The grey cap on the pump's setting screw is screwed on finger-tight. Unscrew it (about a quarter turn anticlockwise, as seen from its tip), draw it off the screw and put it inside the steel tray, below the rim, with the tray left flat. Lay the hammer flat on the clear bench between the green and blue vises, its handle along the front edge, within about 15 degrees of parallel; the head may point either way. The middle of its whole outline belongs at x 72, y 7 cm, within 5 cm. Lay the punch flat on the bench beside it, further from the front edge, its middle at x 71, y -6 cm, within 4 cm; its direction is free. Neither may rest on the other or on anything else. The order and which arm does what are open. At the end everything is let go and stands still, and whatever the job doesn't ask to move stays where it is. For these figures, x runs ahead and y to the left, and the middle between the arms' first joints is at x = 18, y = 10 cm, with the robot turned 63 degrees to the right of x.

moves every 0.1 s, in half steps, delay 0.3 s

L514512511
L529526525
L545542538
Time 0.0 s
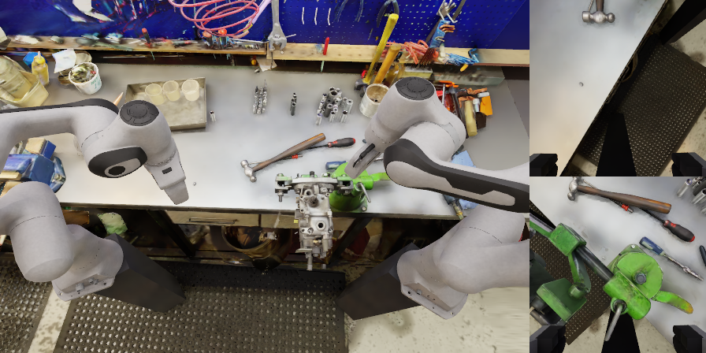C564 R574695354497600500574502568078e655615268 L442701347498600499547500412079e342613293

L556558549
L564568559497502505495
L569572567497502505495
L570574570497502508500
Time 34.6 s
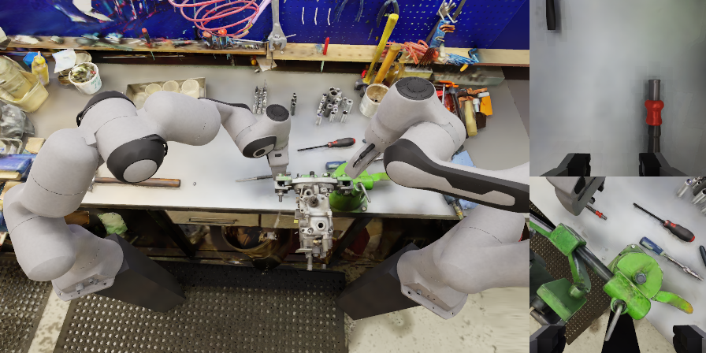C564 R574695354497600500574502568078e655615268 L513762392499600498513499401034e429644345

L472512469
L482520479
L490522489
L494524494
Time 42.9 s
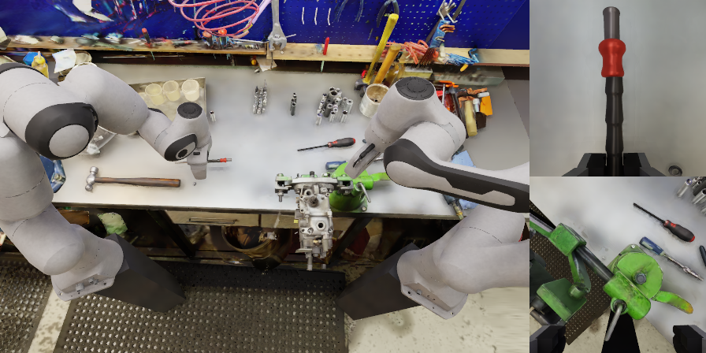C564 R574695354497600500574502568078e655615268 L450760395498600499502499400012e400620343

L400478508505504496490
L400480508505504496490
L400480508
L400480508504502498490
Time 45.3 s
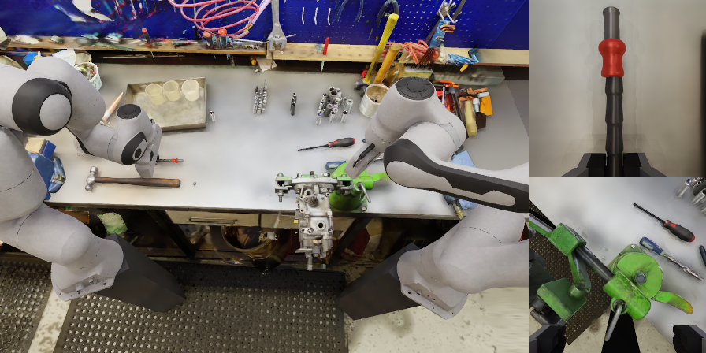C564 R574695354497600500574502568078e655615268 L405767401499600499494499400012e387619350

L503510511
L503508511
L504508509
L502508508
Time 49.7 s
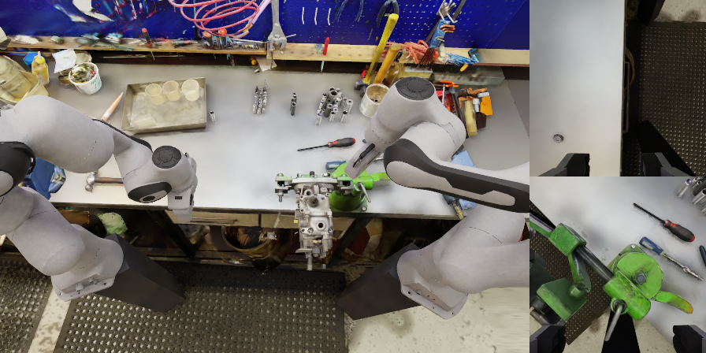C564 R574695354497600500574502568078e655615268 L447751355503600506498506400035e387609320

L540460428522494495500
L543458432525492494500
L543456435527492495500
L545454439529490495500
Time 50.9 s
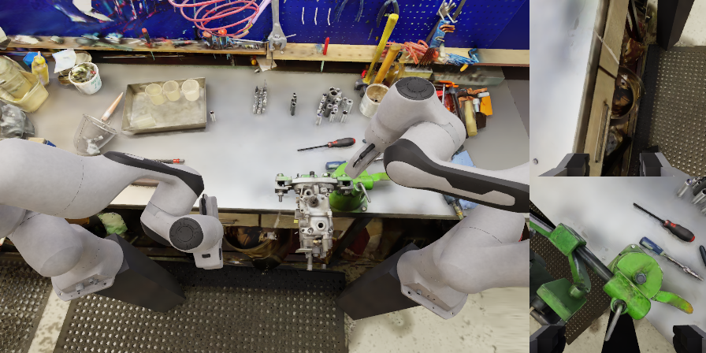C564 R574695354497600500574502568078e655615268 L471737320511594533511532406035e384608304

L551442449539488482500
L552444448539488482500
L555448447538486484500
L558452445536486485500
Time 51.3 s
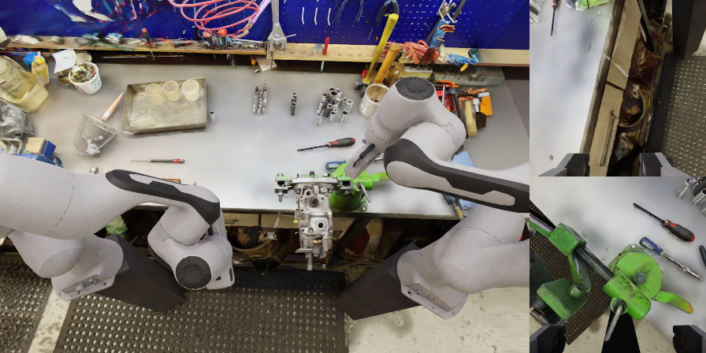C564 R574695354497600500574502568078e655615268 L478729311513587548518546413035e384608301

L563456445534486484500
L566460444532486482500
L568462444532486482500
L569462442532486482500
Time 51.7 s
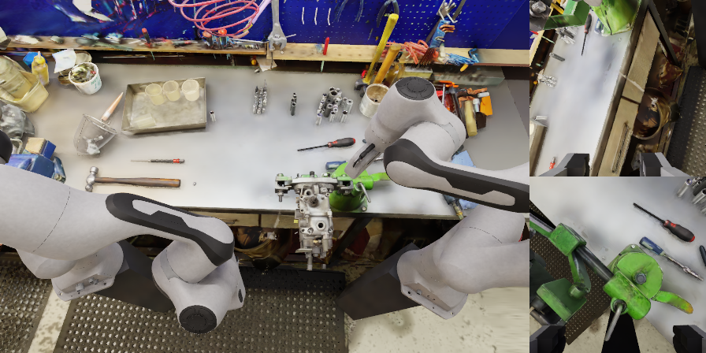C564 R574695354497600500574502568078e655615268 L484719302515575565526560425035e387609301

L572462441533486481500
L576464444534486479500
L579464446537486478500
L585466452537484478500
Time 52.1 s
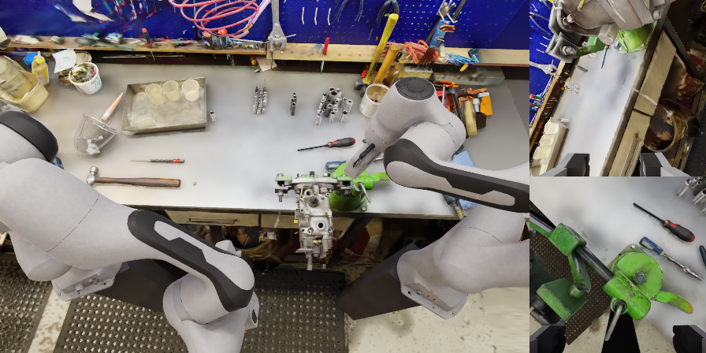C564 R574695354497600500574502568078e655615268 L491711293514562577534570437035e400612306

L588466454538484477500
L597466459539484475500
L601466464542484474500
L605468472542484474500
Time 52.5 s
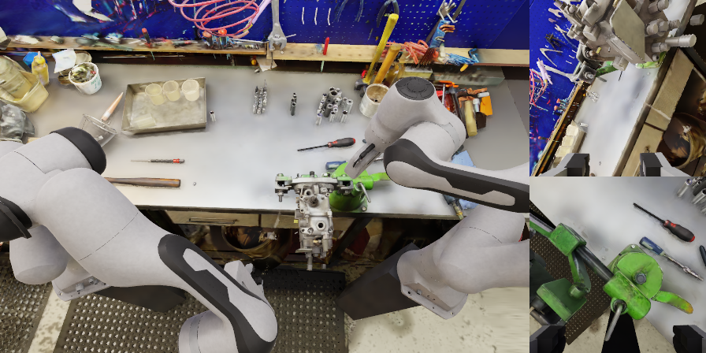C564 R574695354497600500574502568078e655615268 L499704284512548587542577452035e414620305

L609470476540484473500
L611474485539486475500
L611474492538486477500
L584480494529490480500
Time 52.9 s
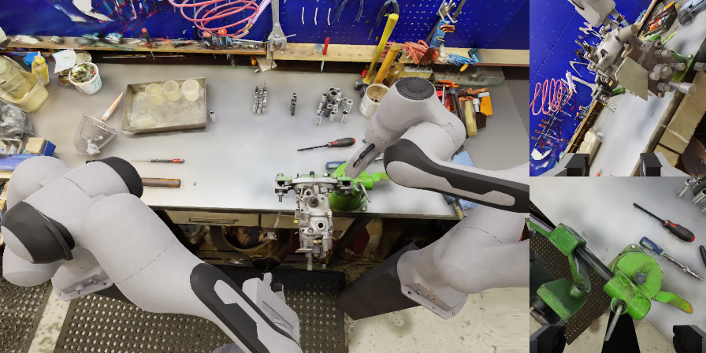C564 R574695354497600500574502568078e655615268 L511698279509530595550581469035e427631298

L575480497526492481500
L568478498525494483500
L566472501525494483500
L556474497522496483500
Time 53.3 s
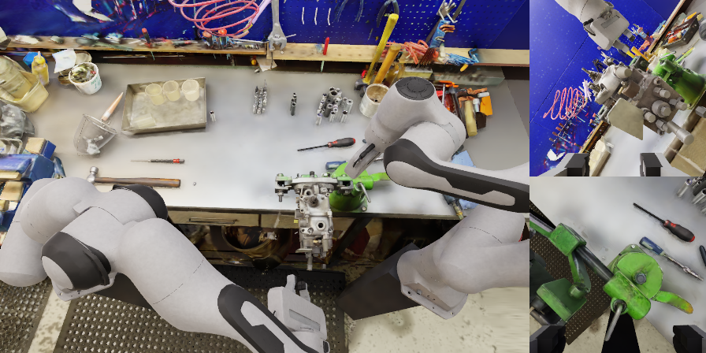C564 R574695354497600500574502568078e655615268 L524697279505517598556581483035e435643291

L548476495521496482500
L542478493520498484500
L536476492520500484500
L533476492518500486500
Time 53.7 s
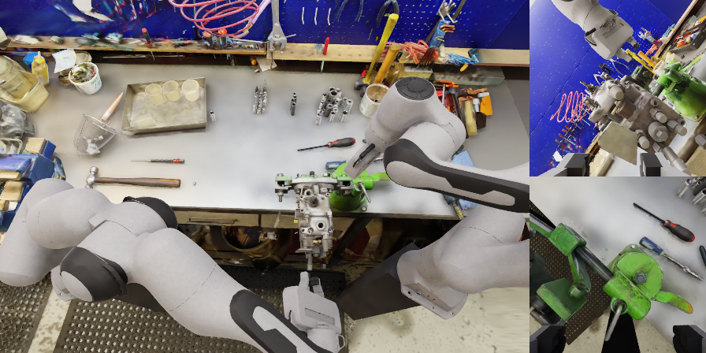C564 R574695354497600500574502568078e655615268 L531697281502511599558581490035e439650288

L531474491518500486500
L531474491518500486500
L531474491518500486500
L524474489517500485500
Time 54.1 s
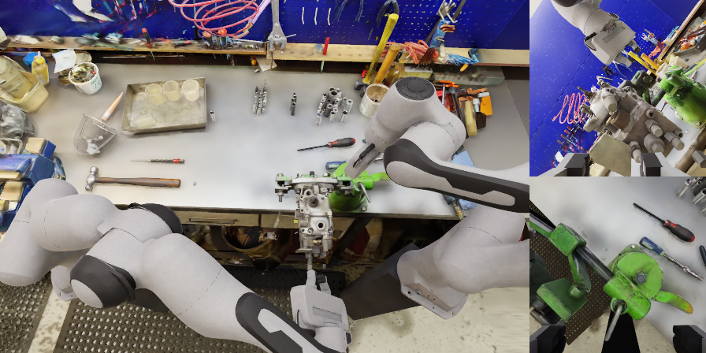C564 R574695354497600500574502568078e655615268 L535697282501508600559581493035e441654286

L518474486517502485500
L514474485516502486500
L512472484516502486500
L512472484516502486500
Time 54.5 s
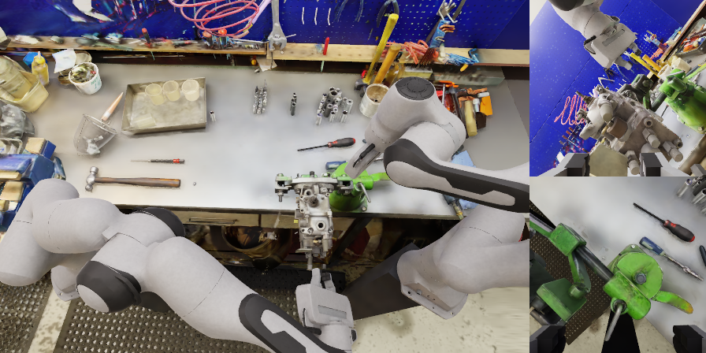C564 R574695354497600500574502568078e655615268 L537697283500506600559580495035e442657285

L511472486516502486500
L510478485512502489500
L505488489507502493500
L503494495
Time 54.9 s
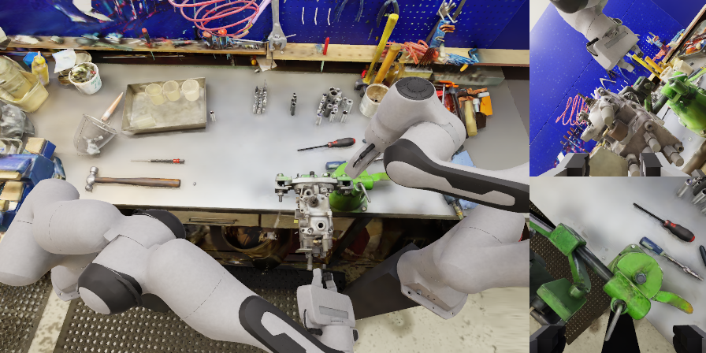C564 R574695354497600500574502568078e655615268 L538696283500504600561579497035e442658284

hold
L501500506
L500500507
L500502504
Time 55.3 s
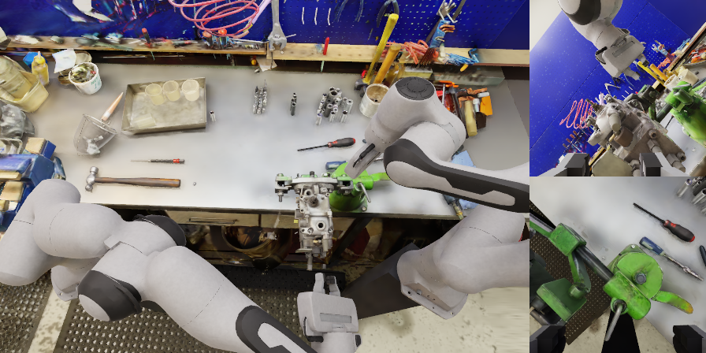C564 R574695354497600500574502568078e655615268 L539694281501500600564577500035e442660281

hold
hold
hold
hold
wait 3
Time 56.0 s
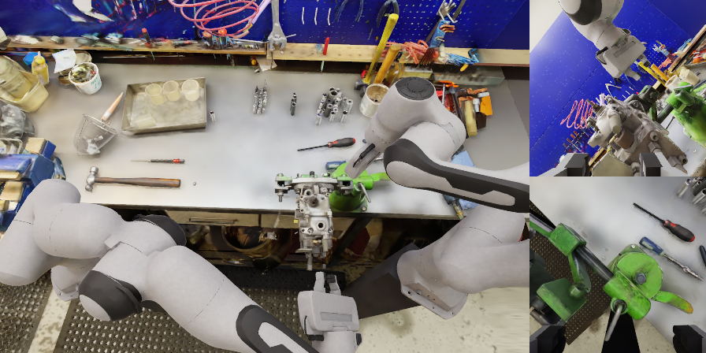C564 R574695354497600500574502568078e655615268 L539694281500499600564577500035e442660282

hold
hold
hold
hold
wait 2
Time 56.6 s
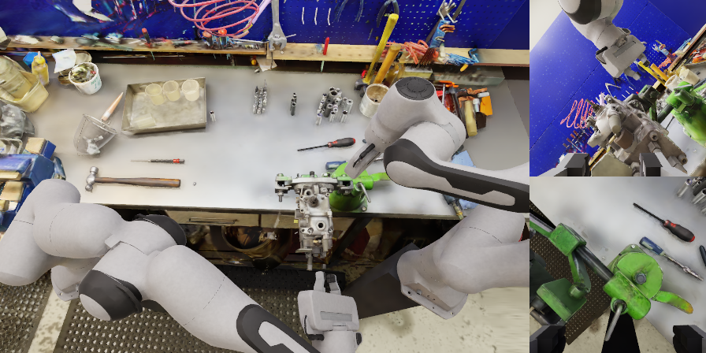C564 R574695354497600500574502568078e655615268 L539694281500500600564577500035e442660282

hold
hold
hold
L501494517503500514500
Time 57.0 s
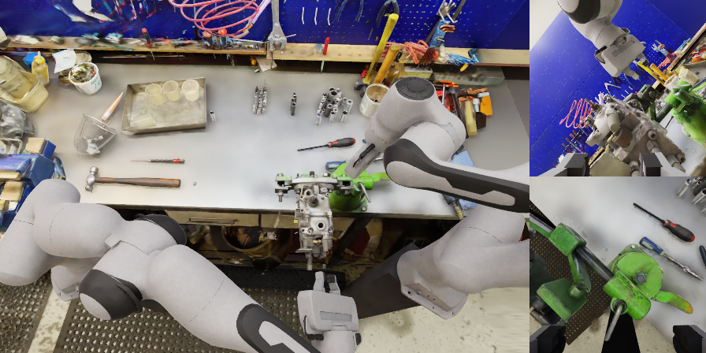C564 R574695354497600500574502568078e655615268 L539694281501500600564577500035e442660282

L503494533505500527500
L505492553505498536500
L507488561506500539500
L504484554508500533500
L502482546506500525500
L498484537505502518500
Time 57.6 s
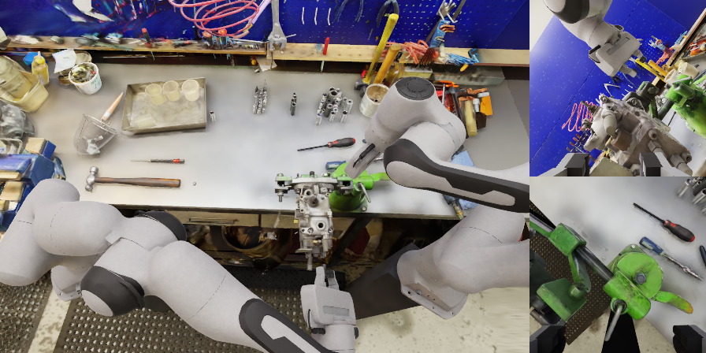C564 R574695354497600500574502568078e655615268 L540695286500499600556583501035e442659284

L498484529506502513500
L498486522505502510500
L498488522505502508500
L499488521503502507500
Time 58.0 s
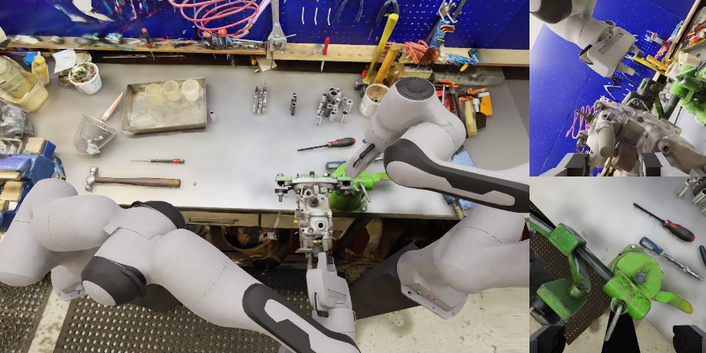C564 R574695354497600500574502568078e655615268 L540695293499498600547588502035e442656288

L498488518503500507500
L497488519503500507500
L499488521
L499488516
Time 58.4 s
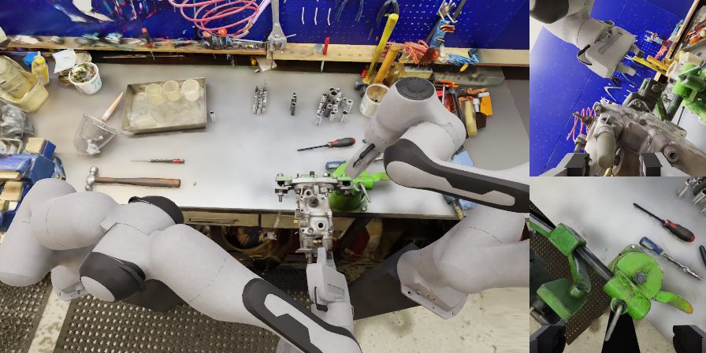C564 R574695354497600500574502568078e655615268 L540694295500497600546589502035e442655290

L500488512
L497490508
L498490503
L498490503
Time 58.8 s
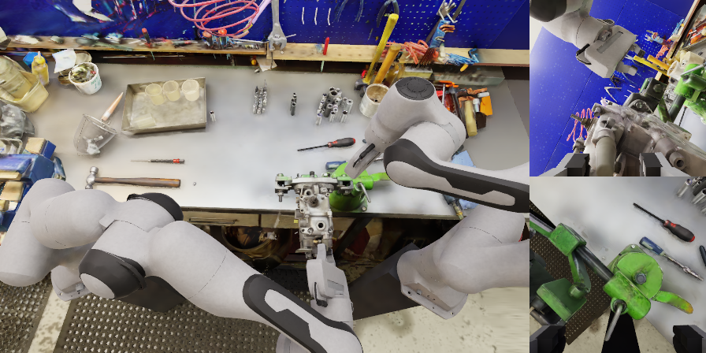C564 R574695354497600500574502568078e655615268 L540694298500497600545589503035e442654291

L498490503
L498490503
L497492501
L498496496
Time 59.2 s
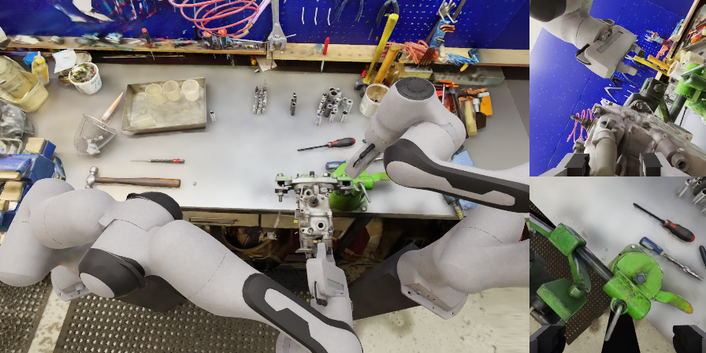C564 R574695354497600500574502568078e655615268 L540694298500497600545589503035e442653291

L497500493
L497502493
L499504497
hold
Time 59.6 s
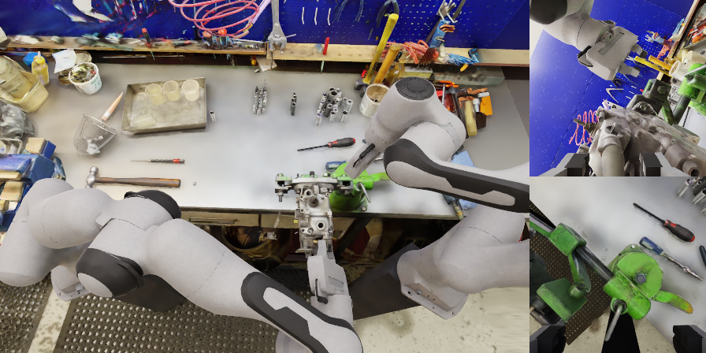C564 R574695354497600500574502568078e655615268 L540693299501496600543590504035e441652291

hold
hold
hold
hold
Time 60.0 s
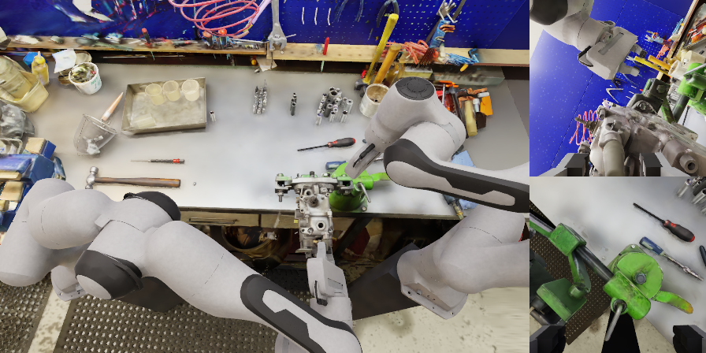C564 R574695354497600500574502568078e655615268 L540693298501496600543590504035e441652290

hold
L500502500498500499466
L500502500498500499466
L502502501498500499483
L502502501499500497488
L502502501498500499488
L502502501498500499488
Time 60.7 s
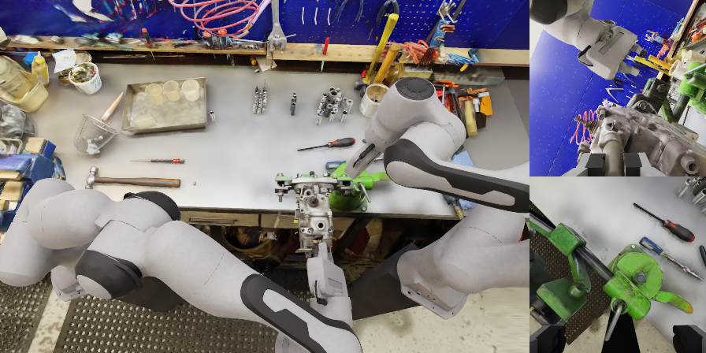C564 R574695354497600500574502568078e655615268 L540693298500496600543590504013e441652290

L502502501499500476490
L502502501499502452490
L502502501499504415490
L500502500499504388490
L500502500499504370490
L500500500498504360490
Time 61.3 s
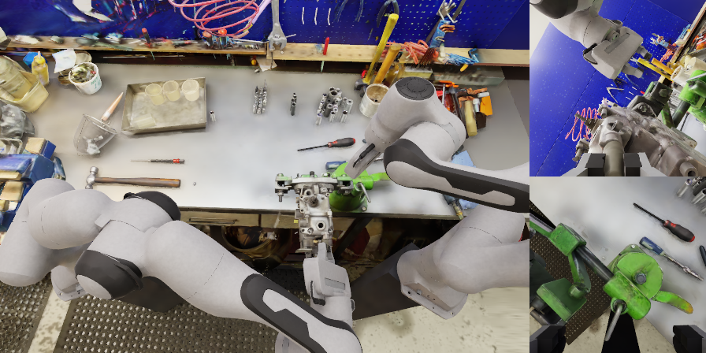C564 R574695354497600500574502568078e655615268 L540693298500496600556583503013e441652291

L500500500499504355490
L500500500499504355490
L498500499500504354490
L497500501500504354490
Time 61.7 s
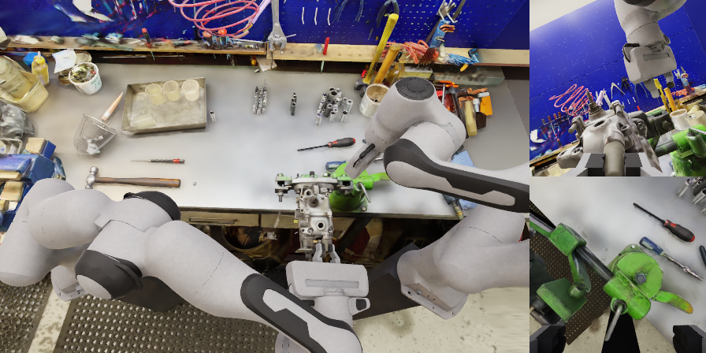C564 R574695354497600500574502568078e655615268 L540693298501496600596530500013e441652290

L496500502501502363490
L495500504500502372490
L496502502501500416490
L494502501501498453490
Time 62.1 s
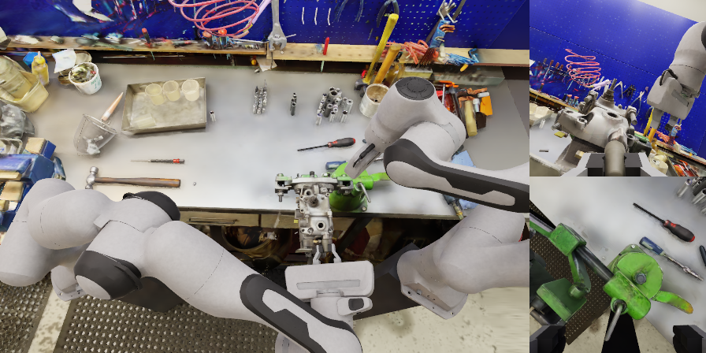C564 R574695354497600500574502568078e655615268 L540693298502497600589454497013e441652290

L495502490502496482490
L496504481503496492490
L494504468502496497490
L496504462
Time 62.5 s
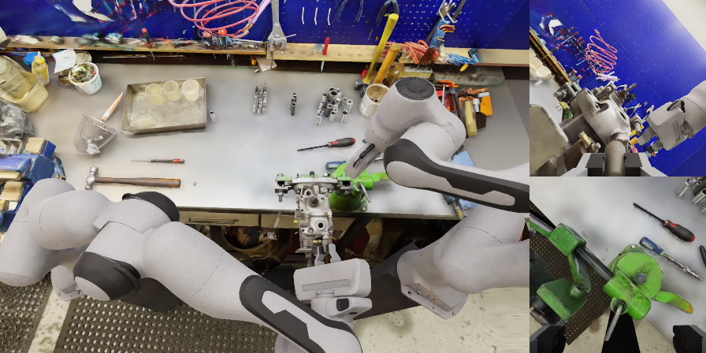C564 R574695354497600500574502568078e655615268 L540693297502497600561421496013e441652290

L495504459502496497490
L497504467504494498490
L498506473504494498490
L499506478504494498490
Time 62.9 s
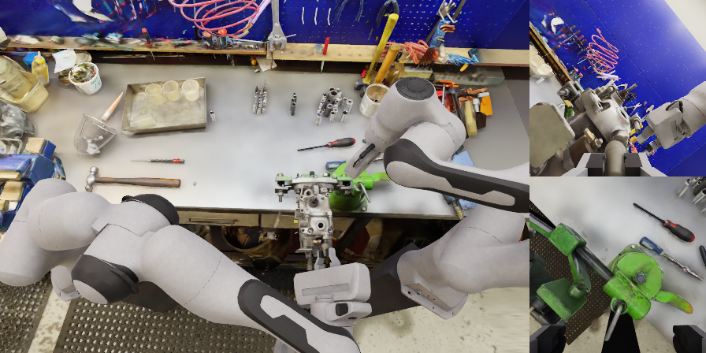C564 R574695354497600500574502568078e655615268 L539693294503498600560420497013e440652288

L499508478504494498490
L500506477504492498490
L500506474504492498490
L499506478504494500490
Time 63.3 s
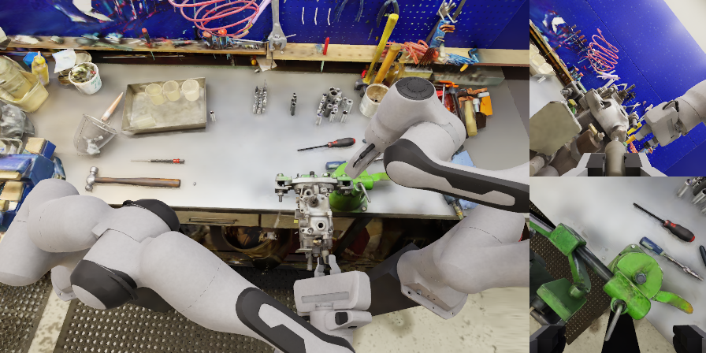C564 R574695354497600500574502568078e655615268 L539693291503498600559420496013e440653286

L500506486504494500490
L499504490504494500490
L499502494504494500490
L499502494504494500490
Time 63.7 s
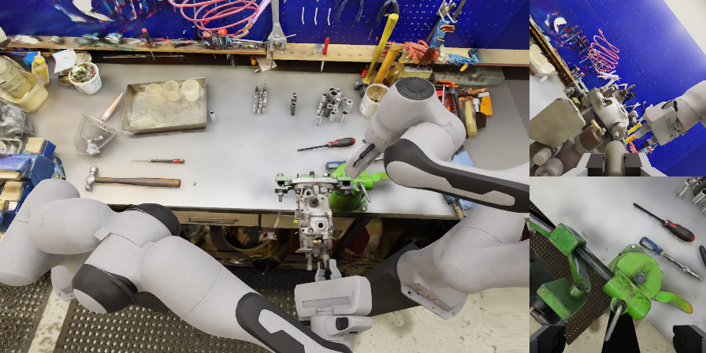C564 R574695354497600500574502568078e655615268 L539693288503498600559419497013e440654285

L499502494504494500490
L500502493503494502490
L501502494
L502502497
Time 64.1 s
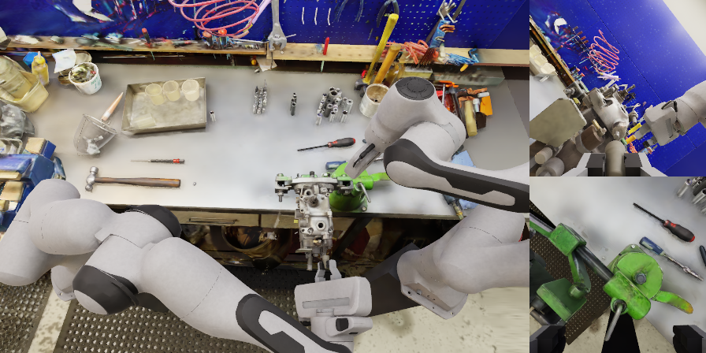C564 R574695354497600500574502568078e655615268 L539693288502497600558419497013e441655284

hold
hold
L501496503
L499496502
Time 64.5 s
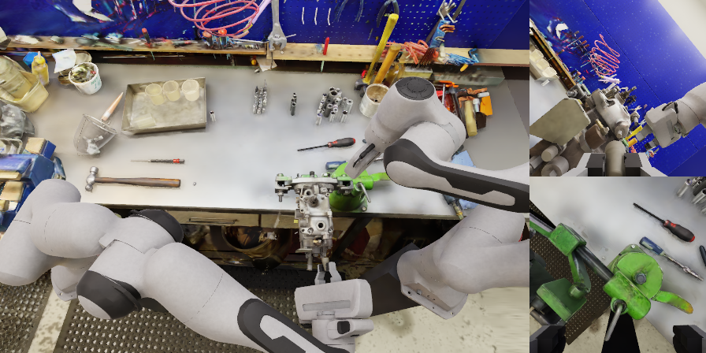C564 R574695354497600500574502568078e655615268 L539694287500496600559419497013e441658283

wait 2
L479498492493506503490
L458500481484508507490
L431500471474514512490
L412496466466518512490
L399492472464522513490
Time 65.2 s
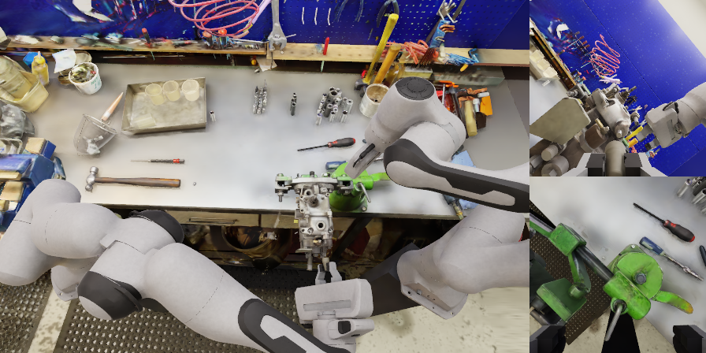C564 R574695354497600500574502568078e655615268 L539694287499497600560420498013e441657283

L390490483462522512490
L384494500462522512490
L381502513462522512490
L381508532465520511490
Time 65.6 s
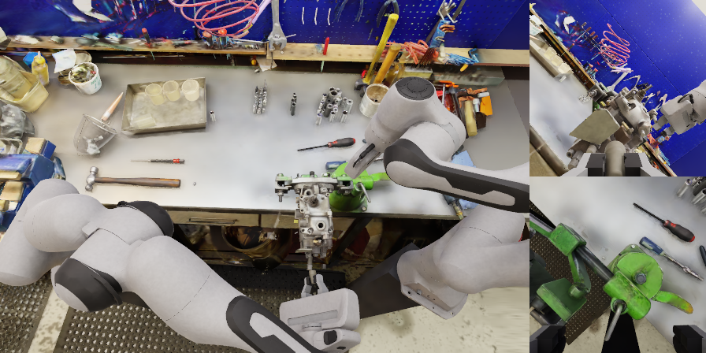C564 R574695354497600500574502568078e655615268 L530696279504514599567426508013e436647286

L380514545466520509490
L384516562469518509490
L386518573471516508490
L395518585477512507490
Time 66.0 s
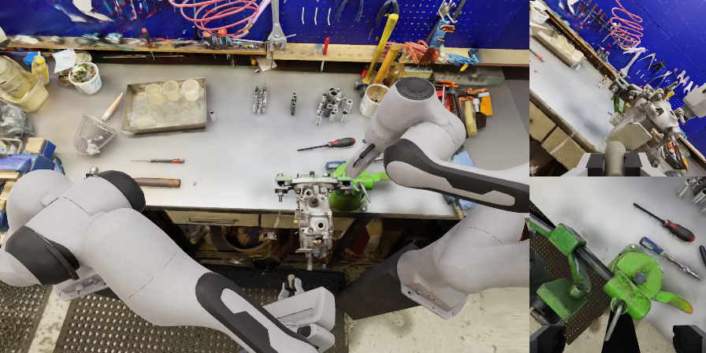C564 R574695354497600500574502568078e655615268 L517696278511535593574434516013e425630294

L400520591481512507490
L410520595484510507490
L416522596486510508490
L421522597487508506490
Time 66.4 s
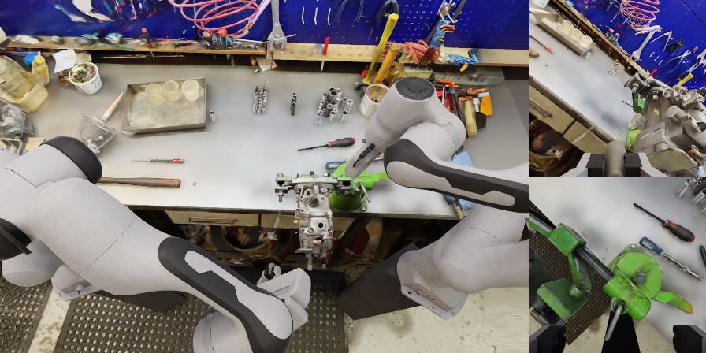C564 R574695354497600500574502568078e655615268 L506699287515550585578441521013e411618301

L422522598487506506490
L422522598487506506490
L422522598487506506490
L422522598487506506490
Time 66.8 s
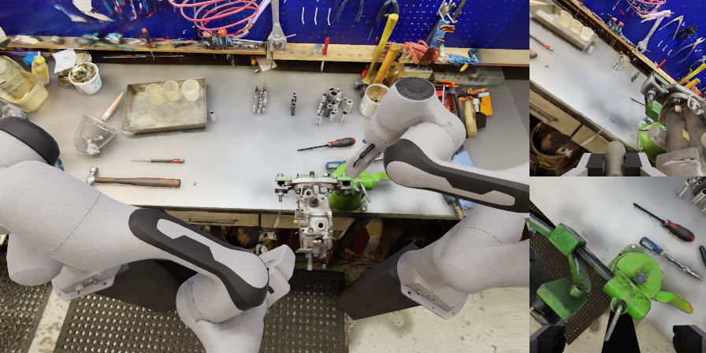C564 R574695354497600500574502568078e655615268 L499702299518557580581445521013e398611303

L422522595487506506490
L422522595486504508490
L421522592486504508490
L422522590484504507490
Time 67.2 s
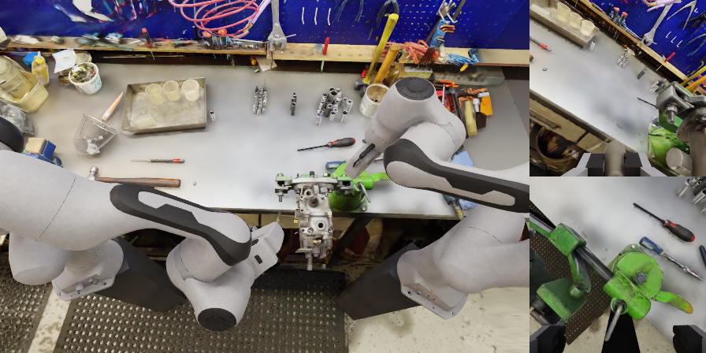C564 R574695354497600500574502568078e655615268 L494705313519563575584450522013e388609303

L423524589485504505490
L424524587485504505490
L422526586485504505490
L425526585485506505490
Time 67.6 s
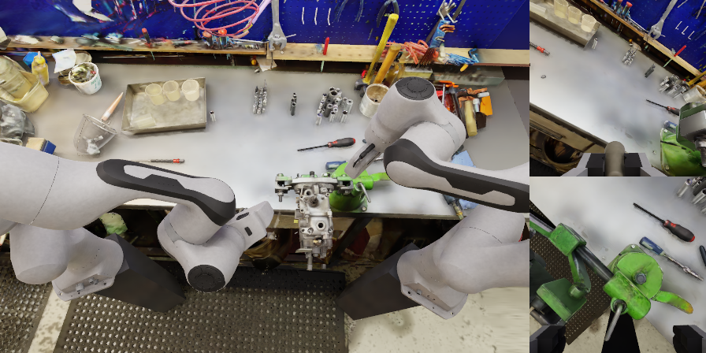C564 R574695354497600500574502568078e655615268 L488708327518569570586454523013e381607304

L426526584487506506490
L426526584487506506490
L428526580487508506490
L428526580488508504490
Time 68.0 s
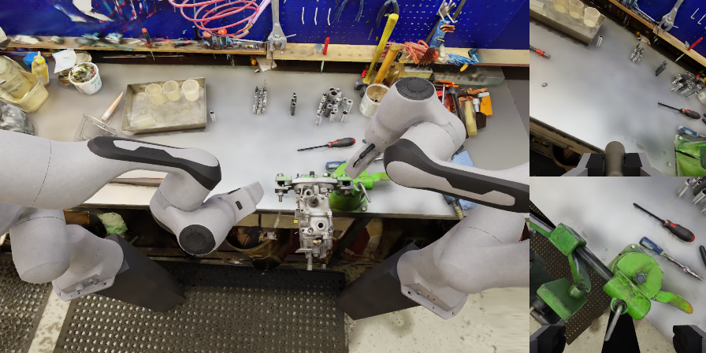C564 R574695354497600500574502568078e655615268 L482712341517575564588459524013e377607305

L429526579488508504490
L431526577488508504490
L432528575488508504490
L434530572488508504490
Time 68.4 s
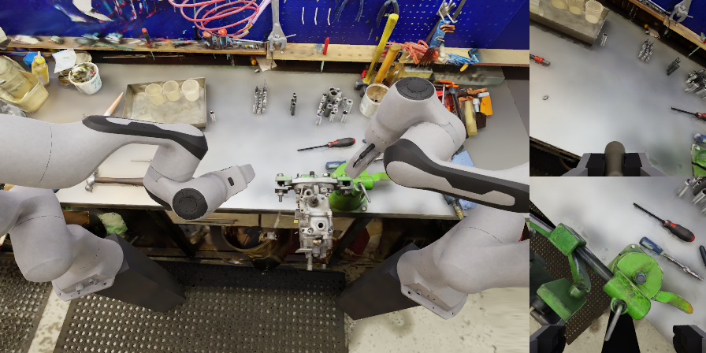C564 R574695354497600500574502568078e655615268 L476715355516581557590465525013e376606307

L436534571485508505490
L440538569484508507490
L443542568482508505490
L447546566480506506490
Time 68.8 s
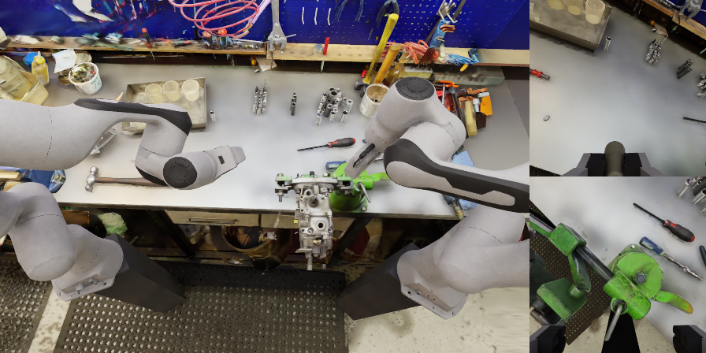C564 R574695354497600500574502568078e655615268 L469716368516584552592468524013e375606310

L451548566480506506490
L455546568480504506490
L458544571481504504490
L460542574481504504490
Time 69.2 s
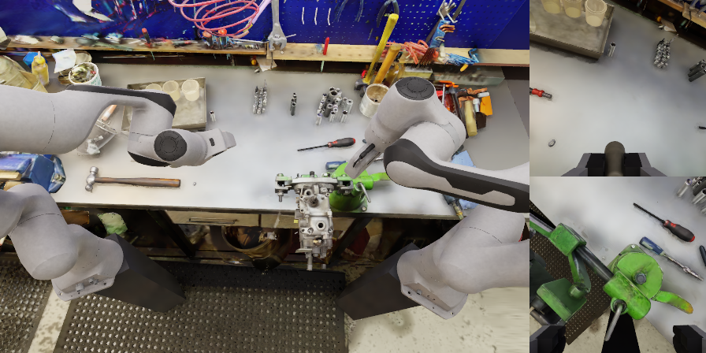C564 R574695354497600500574502568078e655615268 L461719381515588546594473521013e376607314

L462542575481504504490
L462542575482506505490
L464542576483506504490
L464542576483504504490
